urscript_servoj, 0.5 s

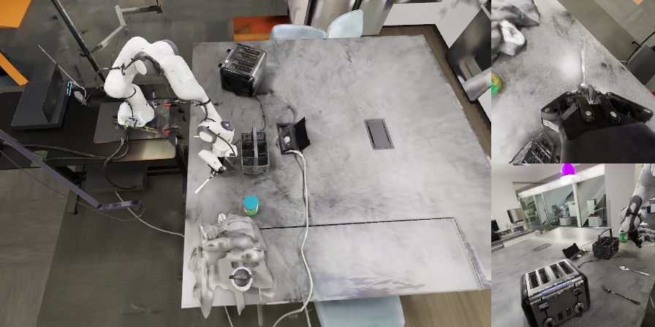R joints -15 40 -26 -109 -12 141 -71, 430 -443 62, -29 -28 -91, -69 72 0, 23. Camera 551 -1101 1447, 4 45 -89, 100 -9 0
servoj([-0.2599, 0.6998, -0.4543, -1.8958, -0.2132, 2.4678, -1.2386])
rq_move(188)

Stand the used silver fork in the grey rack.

servoj([-0.2506, 0.6846, -0.4604, -1.9103, -0.2181, 2.4603, -1.2299])
rq_move(255)
